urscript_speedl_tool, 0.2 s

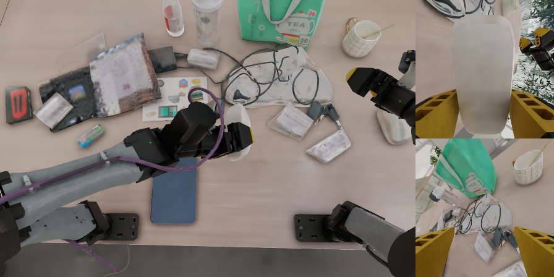R 369 574 342, -35 50 79, 82 57 0, 92. L 60 601 198, 77 59 24, 60 -80 0, 65. Camera 752, -2 95 32, 100 2 0

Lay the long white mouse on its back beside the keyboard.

speedl(in_tool([0.035, 0.285, -0.071, -0.83, -0.70, -0.73]), a=5) # right
rq_move(1) # right
speedl(in_tool([-0.073, -0.057, 0.024, 1.19, 0.00, 0.32]), a=5) # left
rq_move(113) # left
